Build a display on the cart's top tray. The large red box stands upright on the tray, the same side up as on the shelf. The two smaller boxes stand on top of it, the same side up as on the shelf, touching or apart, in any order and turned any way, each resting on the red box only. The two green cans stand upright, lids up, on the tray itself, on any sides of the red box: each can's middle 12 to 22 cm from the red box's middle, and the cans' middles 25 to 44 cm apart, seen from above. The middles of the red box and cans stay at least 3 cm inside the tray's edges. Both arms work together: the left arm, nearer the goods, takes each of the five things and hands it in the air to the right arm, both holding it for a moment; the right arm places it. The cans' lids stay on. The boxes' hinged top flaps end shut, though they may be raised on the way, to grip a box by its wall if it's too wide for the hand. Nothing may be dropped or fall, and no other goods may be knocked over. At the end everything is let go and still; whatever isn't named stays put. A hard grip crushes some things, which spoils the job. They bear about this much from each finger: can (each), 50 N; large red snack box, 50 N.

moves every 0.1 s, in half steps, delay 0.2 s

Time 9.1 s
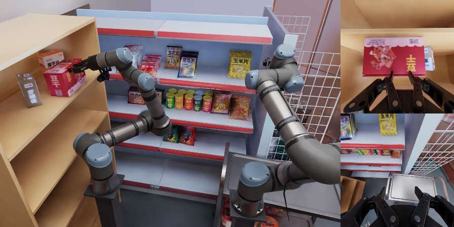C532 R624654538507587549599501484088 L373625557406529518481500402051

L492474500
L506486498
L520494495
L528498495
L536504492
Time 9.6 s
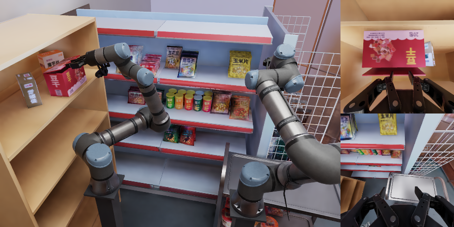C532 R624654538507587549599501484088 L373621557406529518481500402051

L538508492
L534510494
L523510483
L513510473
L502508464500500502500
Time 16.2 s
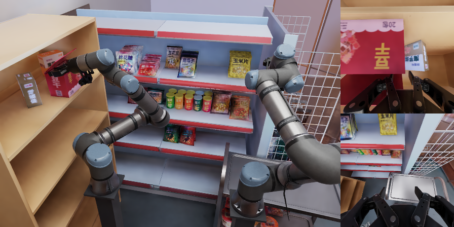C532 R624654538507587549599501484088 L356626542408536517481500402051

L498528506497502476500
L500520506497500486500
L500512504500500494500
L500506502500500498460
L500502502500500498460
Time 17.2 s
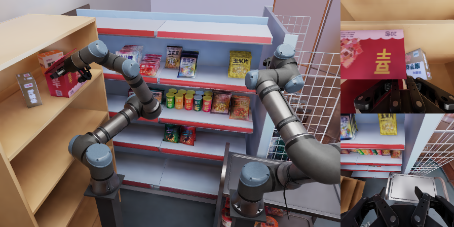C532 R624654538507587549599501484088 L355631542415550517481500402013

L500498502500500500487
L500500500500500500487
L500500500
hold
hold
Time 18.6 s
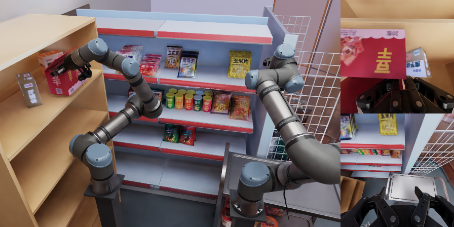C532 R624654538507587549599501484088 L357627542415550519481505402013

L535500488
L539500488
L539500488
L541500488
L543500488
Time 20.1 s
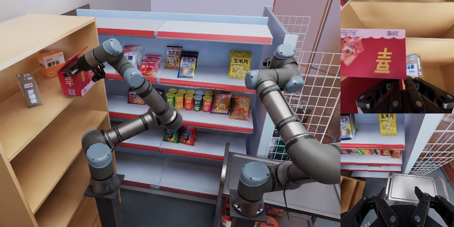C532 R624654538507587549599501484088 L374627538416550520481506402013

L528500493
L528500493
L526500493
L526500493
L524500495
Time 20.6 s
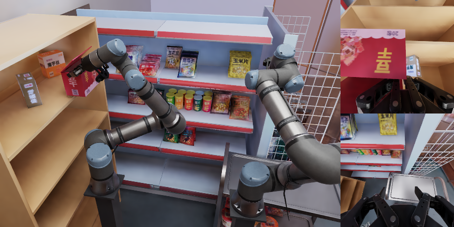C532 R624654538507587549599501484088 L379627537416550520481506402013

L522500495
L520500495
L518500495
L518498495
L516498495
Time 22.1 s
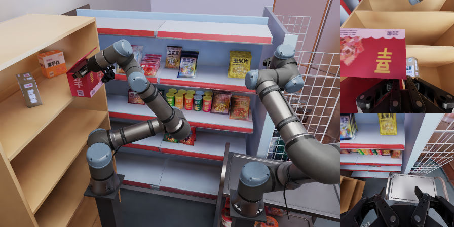C532 R624654538507587549599501484088 L385627536416550520481506402013

L510500497
L510500497
L510500497
L508498498
L506498498
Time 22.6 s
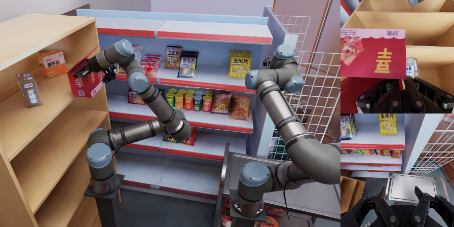C532 R624654538507587549599501484088 L387627535416550520481506402013

L504498498
hold
hold
hold
hold
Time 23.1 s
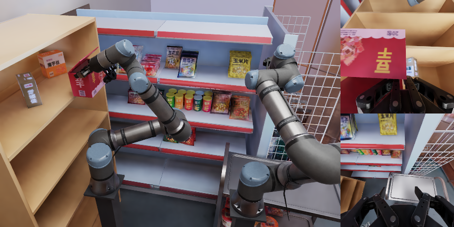C532 R624654538507587549599501484088 L388627535416550519481506402013

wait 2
L511516513498508500490
L548554546496530496490
L605610589492560492490
L671666629490596491490
L654646612492584490490
L700676622494606492490
L655630586498580496490
L699654590500598498490
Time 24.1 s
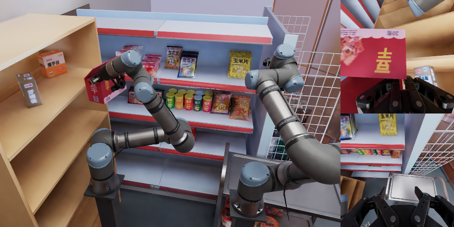C532 R624654538507587549599501484088 L405645549430555545448503415013

L728666581506610502490
L689634562506590502490
L703634550510594503490
L686616533514586503490
L655594520514572503490
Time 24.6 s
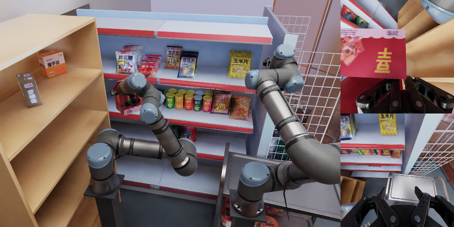C532 R624654538507587549599501484088 L435667562460555574413504451013

L611566510510552501490
L568540505508532502490
L536522502504516500490
L516510501502508500490
L508506502
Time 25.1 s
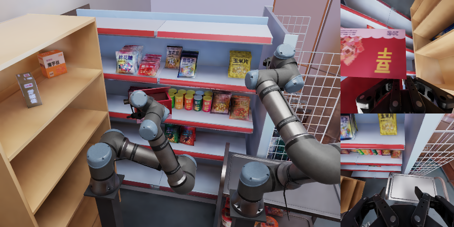C532 R624654538507587549599501484088 L453679564484550585402505478013

L502502502
hold
hold
hold
hold
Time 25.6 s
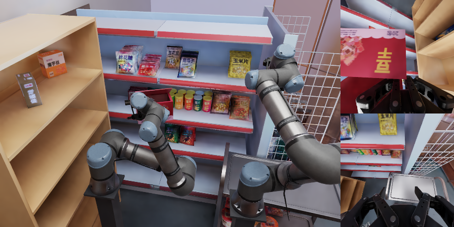C532 R624654538507587549599501484088 L454679564485550585402505480013

R494502506
R479506521500498498500
R454512546502494496500
R422520574504490494500
R383528600506488494500
R340536618510484492500
R296542627512480491500
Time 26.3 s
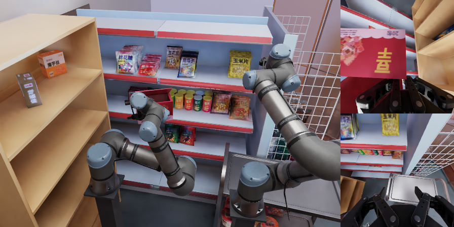C532 R617656544507587550599499487088 L454679564485550585402505480013

R254546623516478491500
R298536590514482493500
R270538576516480495500
R243540557520478497500
R290532539516482499500
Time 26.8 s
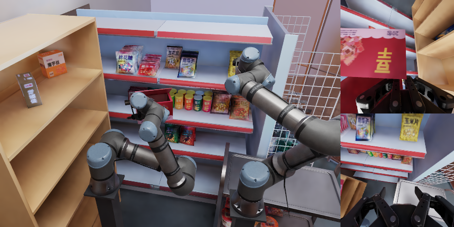C532 R588662561506583556600496496088 L454679564485550585402505480013

R259534522520480501500
R238534499522478503500
R287528493518484503500
R268530474518482505500
R263530454520480507500
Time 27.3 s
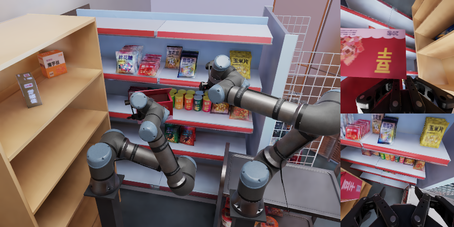C532 R552667566499577564600496506088 L454679564485550585402505480013

R258530436520478509500
R270528426520478509500
R302522424516480509500
R353516435512486507500
R404512455508490506500
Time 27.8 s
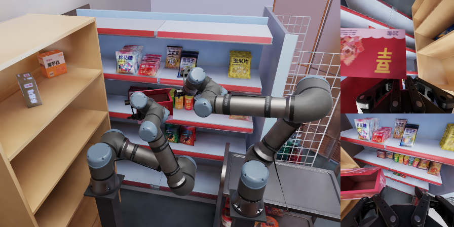C532 R518671558490570571599498516088 L454679564485550585402505480013

R445508473504494504500
R471504485
R486502493
R494502496
hold
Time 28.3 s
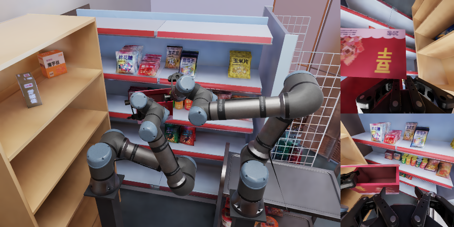C532 R506672553485567572598500520088 L454679564485550585402505480013

hold
hold
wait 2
R497500512500502500460
R493500522500502500460
R490500535500502500460
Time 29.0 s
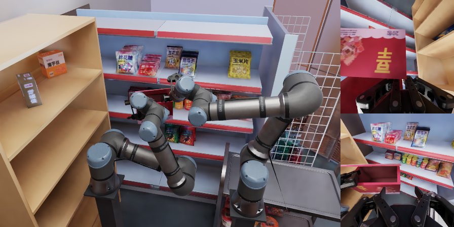C532 R505672553485567572598500521088 L454679564485550585402505480013

R486498541
R486498535498500500471
R488502537498500500486
R488504539
R490508543
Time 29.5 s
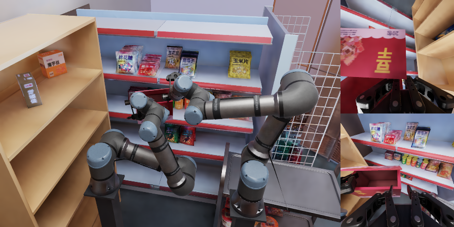C532 R504673557486567572598500520047 L454679564485550585402505480013

R490510545
R492508536
R492512534
R494514530
R493516528
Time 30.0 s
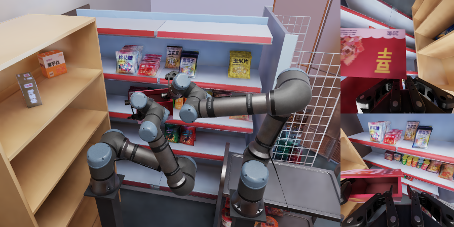C532 R502674563486568572598500520046 L454679564485550585402505480013

R495516526
R495516524
R495514522
R495512518
R495510516
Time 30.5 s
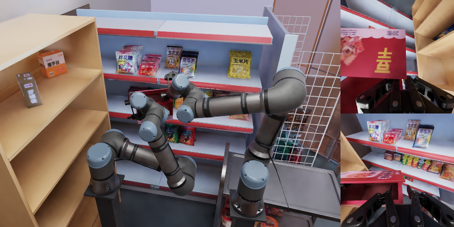C532 R502677567486568572598500520046 L454679564485550585402505480013

R497510514
R497510514
R497510512
R497508512
R497508510
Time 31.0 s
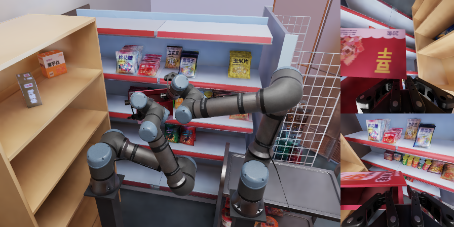C532 R501679569486568572598500520046 L454679564485550585402505480013

R499506510
R499506510
R498504508
R498504508
R498504508
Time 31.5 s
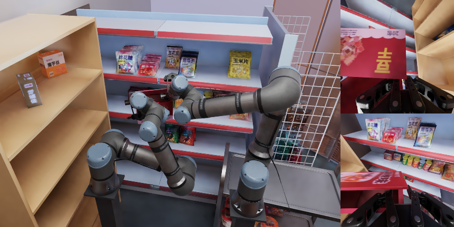C532 R501680571486568572598500520046 L454679564485550585402505480013

R498504508
R498504508
R498504508
R496504506
R496502506
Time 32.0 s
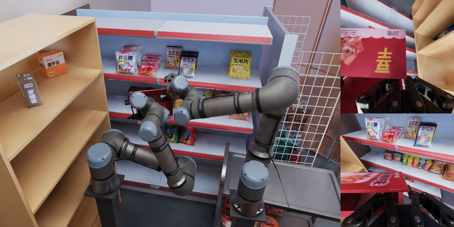C532 R501681572486568572598500520046 L454679564485550585402505480013

R496502506
R498502506
R498502506
R498502506
R498500504
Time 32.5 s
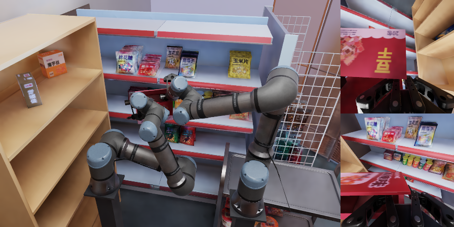C532 R501682573486568572598500520046 L454679564485550585402505480013

R498498502500500500460
R500498502500500500460
R500498502500500500460
hold
R500498500500498500467
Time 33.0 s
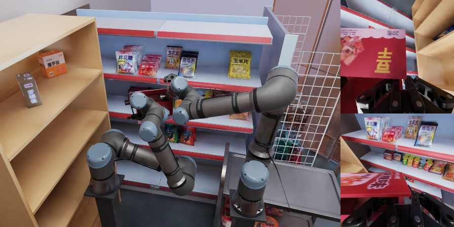C532 R500682573486568572598500520033 L454679564485550585402505480013

R500500500500498500481
R500500500500500500487
R500500500500500500486
R500500500500500500487
hold
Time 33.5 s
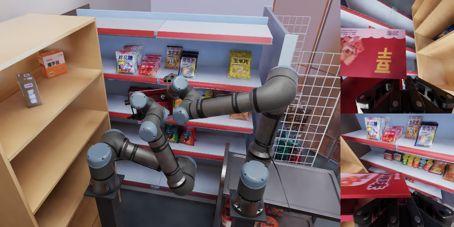C532 R500682573485568572598500520013 L454679564485550585402505480013

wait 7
L502500500500500500533
L502500500500500500533
L502500500500500500533
L502500500500500500533
L500500500500500500521
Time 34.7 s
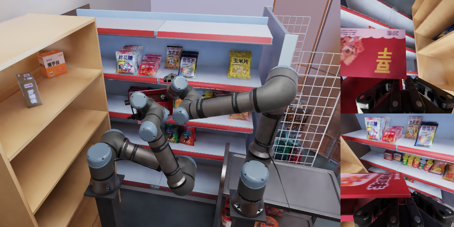C532 R500682573485568572598500520014 L454679564485550585402505480025

L500500500500500500506
hold
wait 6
L506476462
L512450423
L514448417500500500540
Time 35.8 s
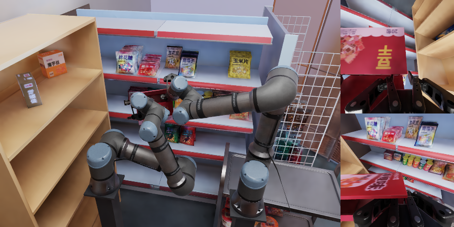C532 R500682573485568572598500520013 L455679564485550586402505480046

L510452425500500500540
L507462444502500500540
L504472458500500500540
L502480468500500500526
L503484474500500500512
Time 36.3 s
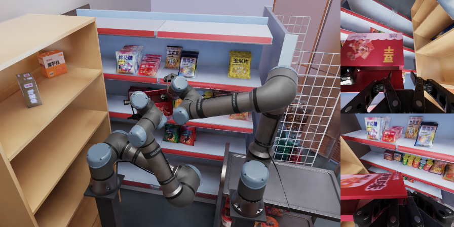C532 R500682573485568572598500520013 L456672553485550586402505480076

L503488478
L503488480
L501490482
L501492484
L501492486
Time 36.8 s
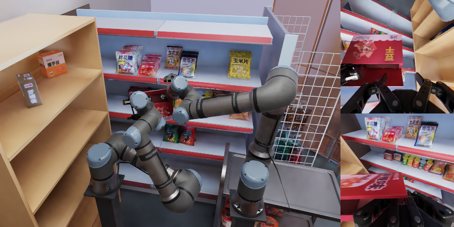C532 R500682573485568572598500520013 L457670550485550586402505480088

L501494488
L501494490
L501494490
L501494490
L502494492
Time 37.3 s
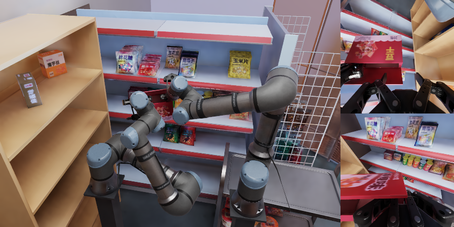C532 R500682573485568572598500520013 L457669548485550586402505480088

L502494492
L502494492
L502494492
L500494492
L500496492
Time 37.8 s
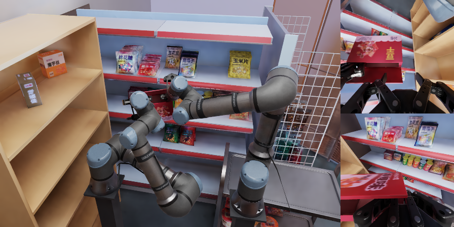C532 R500682573485568572598500520013 L457668547485550586402505480088

L500496492
L502496492
L502496492
L502496494
L500496496
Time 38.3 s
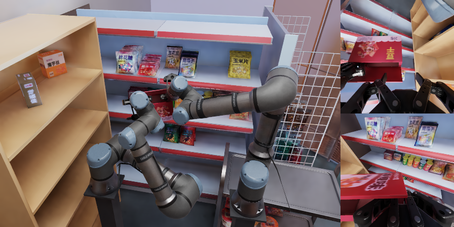C532 R500682573485568572598500520013 L458668545485550586402505480088

hold
hold
hold
hold
hold
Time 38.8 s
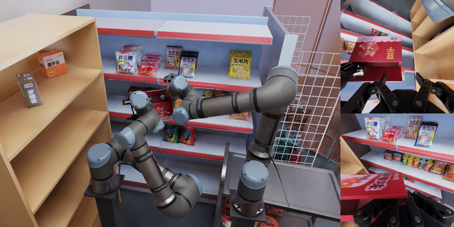C532 R500682573485568572598500520013 L458667545485550586402505480088

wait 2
R518510505500506500490
R571540520500518502490
R652584536498538502490
R747630548496560504490
R720614539496554502490
R790642527496570504490
R723606515498554502490
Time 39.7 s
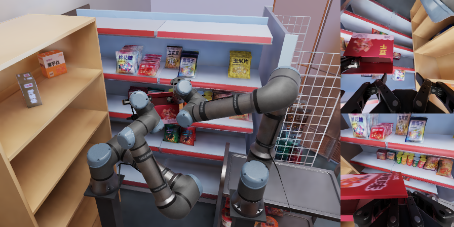C532 R520693578497569573600501504013 L458667545485550586402505480088

R794634493500570504490
R728602488500554502490
R798626459502570502490
R732596462502554502490
R791614427504568502490
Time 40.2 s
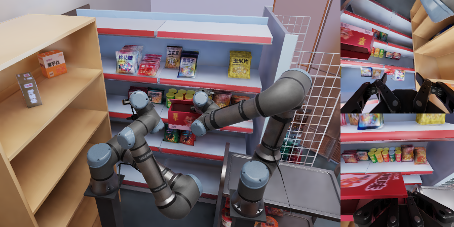C532 R558711579519569569596502472013 L458667545485550586402505480088

R721586437504552502490
R763598404506562502490
R696572422504548500490
R719576397506554500490
R711572387506552500490
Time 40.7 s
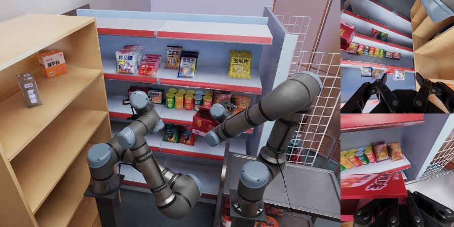C532 R596726569539568562583503444013 L458667545485550586402505480088

R681560395504546500490
R630542419504532500490
R579526448502520500490
R543512472502510500490
R521506487
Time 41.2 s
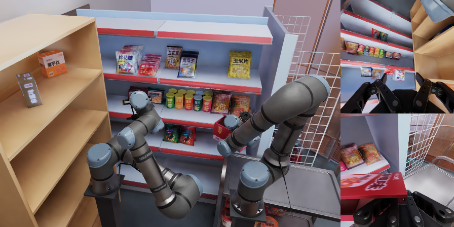C532 R622735555552567553568504427013 L458667545485550586402505480088

R510502493
R504500498
hold
hold
hold
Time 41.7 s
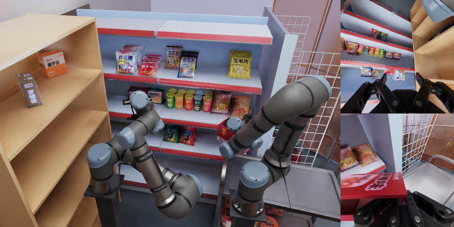C532 R624736553553567552567504426013 L458667545485550586402505480088

hold
R508506498500506500490
R534524490498518502490
R571552476498536502490
R614586456496558504490
R653618428496578504490
R683646397498594504490
R650620410498578502490
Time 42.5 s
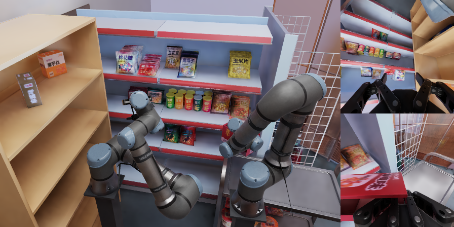C532 R634742550560568542553505416013 L458667545485550586402505480088

R658634384500584502490
R657640360500588500490
R622614382500570500490
R623620360500574498490
R613616350500572496490
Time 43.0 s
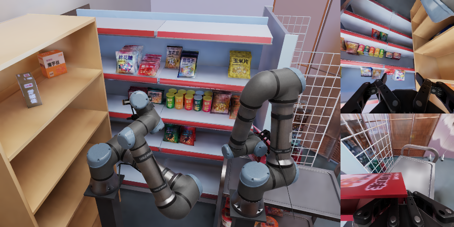C532 R658762533572569511511505401013 L458667545485550586402505480088

R600610349500570494490
R579592370500558496490
R553564407498540496490
R531538442498524498490
R514520469498512500490
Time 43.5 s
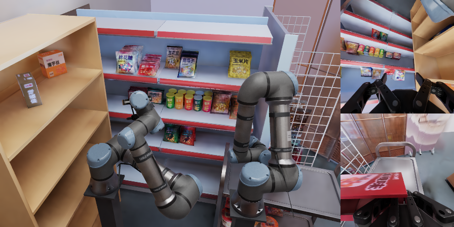C532 R673778513573567487478505403013 L458667545485550586402505480088

R507510486
R502506494
R500504496
hold
hold
